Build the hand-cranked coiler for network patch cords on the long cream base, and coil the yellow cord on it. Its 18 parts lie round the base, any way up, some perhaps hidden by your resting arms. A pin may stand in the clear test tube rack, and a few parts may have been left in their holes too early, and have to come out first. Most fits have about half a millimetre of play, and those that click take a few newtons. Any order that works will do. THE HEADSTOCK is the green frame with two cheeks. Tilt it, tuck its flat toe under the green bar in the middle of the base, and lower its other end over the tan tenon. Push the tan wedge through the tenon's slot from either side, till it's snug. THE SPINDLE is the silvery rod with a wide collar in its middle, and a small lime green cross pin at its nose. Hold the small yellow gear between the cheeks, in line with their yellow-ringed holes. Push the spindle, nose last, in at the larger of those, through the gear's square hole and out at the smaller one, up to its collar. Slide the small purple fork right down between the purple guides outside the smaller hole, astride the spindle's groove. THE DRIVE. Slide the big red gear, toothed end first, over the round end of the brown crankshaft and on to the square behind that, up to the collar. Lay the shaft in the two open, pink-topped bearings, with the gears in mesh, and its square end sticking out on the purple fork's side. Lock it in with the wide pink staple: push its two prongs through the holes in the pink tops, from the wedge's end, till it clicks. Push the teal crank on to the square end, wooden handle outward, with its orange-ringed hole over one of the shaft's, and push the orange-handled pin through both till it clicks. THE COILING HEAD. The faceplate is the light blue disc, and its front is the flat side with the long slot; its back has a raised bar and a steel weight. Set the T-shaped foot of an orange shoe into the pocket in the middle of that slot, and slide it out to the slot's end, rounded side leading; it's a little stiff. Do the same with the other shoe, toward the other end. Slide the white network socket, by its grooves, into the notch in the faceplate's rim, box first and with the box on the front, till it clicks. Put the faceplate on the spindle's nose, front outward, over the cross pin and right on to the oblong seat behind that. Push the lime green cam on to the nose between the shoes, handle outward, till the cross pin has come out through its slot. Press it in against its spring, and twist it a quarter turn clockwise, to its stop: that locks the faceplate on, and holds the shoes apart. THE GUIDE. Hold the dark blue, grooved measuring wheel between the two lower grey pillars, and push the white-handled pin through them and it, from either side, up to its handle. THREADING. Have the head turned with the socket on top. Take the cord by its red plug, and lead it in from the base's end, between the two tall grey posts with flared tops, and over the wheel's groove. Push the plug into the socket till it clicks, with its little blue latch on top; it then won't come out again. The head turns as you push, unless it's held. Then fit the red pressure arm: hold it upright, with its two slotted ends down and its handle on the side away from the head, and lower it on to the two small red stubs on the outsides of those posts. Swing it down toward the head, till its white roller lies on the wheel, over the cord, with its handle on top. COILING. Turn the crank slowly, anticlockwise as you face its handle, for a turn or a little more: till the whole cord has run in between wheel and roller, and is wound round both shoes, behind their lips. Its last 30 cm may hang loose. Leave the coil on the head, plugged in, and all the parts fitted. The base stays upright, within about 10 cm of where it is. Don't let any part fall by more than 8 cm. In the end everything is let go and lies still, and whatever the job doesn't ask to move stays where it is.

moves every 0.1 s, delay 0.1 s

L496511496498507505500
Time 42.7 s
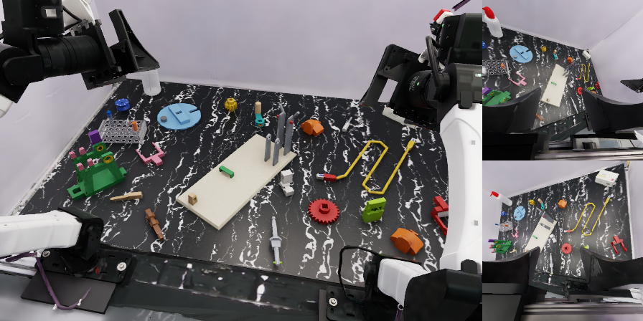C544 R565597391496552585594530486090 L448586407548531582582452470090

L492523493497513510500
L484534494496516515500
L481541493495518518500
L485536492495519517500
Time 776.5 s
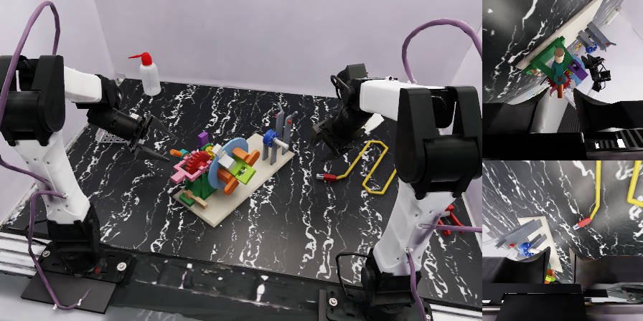C544 R548655423492591541552538424044 L455650418583556503543432560052

R515515492483528506500
R515516492483528506500
R515517493483528506500
R516517492483528505500
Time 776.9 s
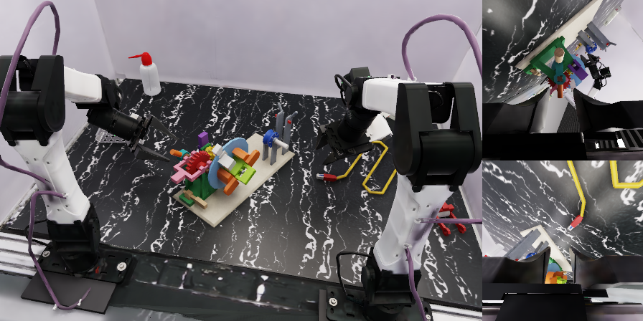C544 R552658423495595532528532410044 L455650418583555503543432560052

R517518491483528504500
R513514491486521503500
R512513491487519502500
R511512491487517501500
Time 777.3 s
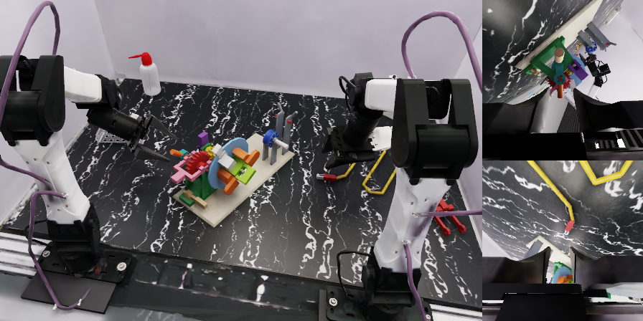C544 R555661422496597525506525403044 L455650418583555503543432560052

R512513491487517501500
R510512491488514500500
R511512491488513500500
R511512491489512500500
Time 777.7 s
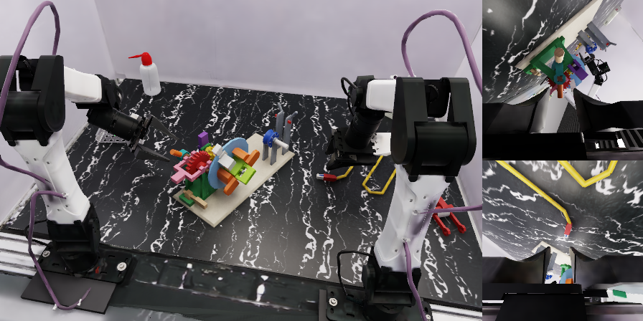C544 R557663422497598521493521402044 L455650418583555503543432560052

R512513491489512500500
R511512491489510500500
R508510490490507500500
R506508490490505499500
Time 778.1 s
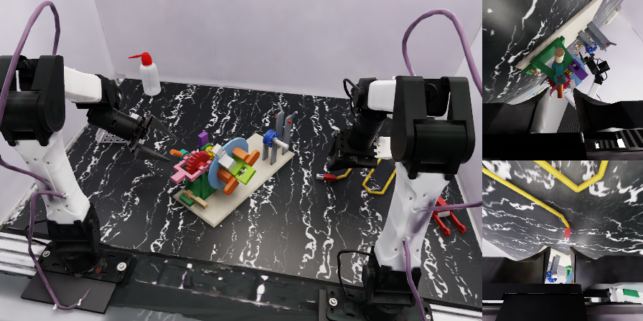C544 R558664423497598518485518403044 L455650418583555503543432560052

R504506491491503499500
R504506491492502499500
R504506491492502499500
R504506490493501499500
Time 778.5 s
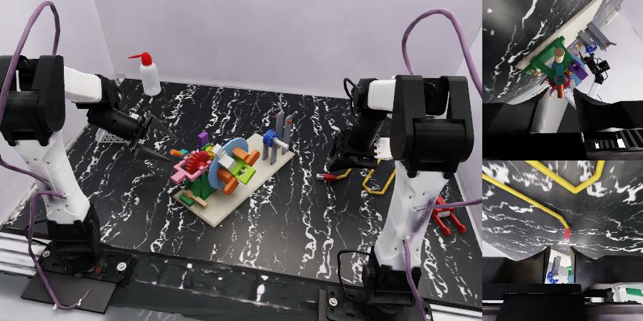C544 R559665422497599516483516403044 L455650418583555503543432560052

R503504491494501499500
R502502494496501499500
R501500497
hold
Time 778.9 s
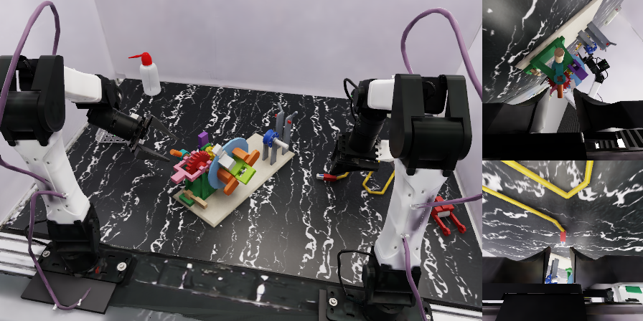C544 R560666420499599511482510402044 L455650418583555503543432560052

hold
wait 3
R499506501499500499500
R498513500497501498500
R498518500495501498500
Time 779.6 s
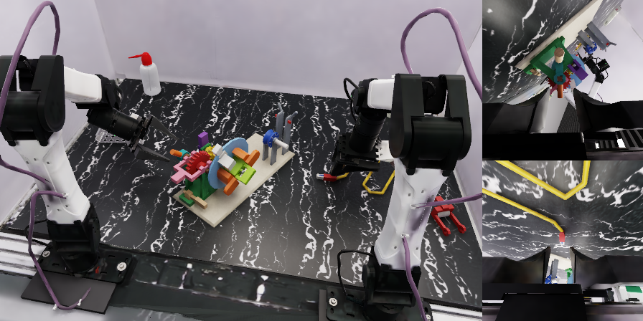C544 R560667420499600509481509402044 L455650418583555503543432560052

R498518501495501498500
R497514502496501499500
R496507503
R496506502
